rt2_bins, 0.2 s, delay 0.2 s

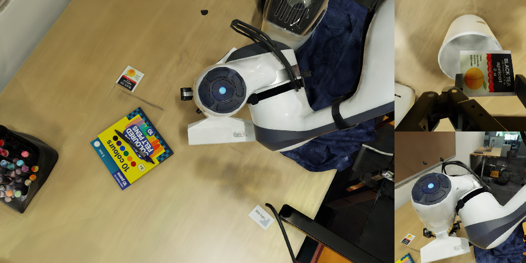R 664 126 148, 17 -31 -93, 86 51 -1, 62. Camera 538 436 980, 13 -24 -96, -88 -47 0

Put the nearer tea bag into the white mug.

0 129 124 128 123 125 128 192
